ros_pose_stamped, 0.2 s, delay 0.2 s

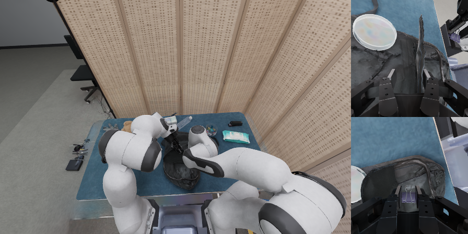R 265 -99 178, -9 0 -100, -95 31 8, 22. L 373 -1 137, -38 -54 -75, -91 5 42, 44. Camera -114 -11 1091, 64 3 -77, 1 -100 -3
right_pose: {position: {x: 0.2645, y: -0.0990, z: 0.1783}, orientation: {x: 0.588, y: -0.808, z: -0.024, w: 0.037}}
right_gripper: {position: 0.0224}
left_pose: {position: {x: 0.3734, y: -0.0007, z: 0.1365}, orientation: {x: 0.689, y: -0.634, z: 0.047, w: 0.348}}
left_gripper: {position: 0.0436}

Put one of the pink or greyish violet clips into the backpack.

right_pose: {position: {x: 0.2461, y: -0.0699, z: 0.1442}, orientation: {x: 0.589, y: -0.808, z: -0.015, w: 0.022}}
right_gripper: {position: 0.0000}
left_pose: {position: {x: 0.3732, y: -0.0009, z: 0.1368}, orientation: {x: 0.689, y: -0.634, z: 0.046, w: 0.348}}
left_gripper: {position: 0.0437}
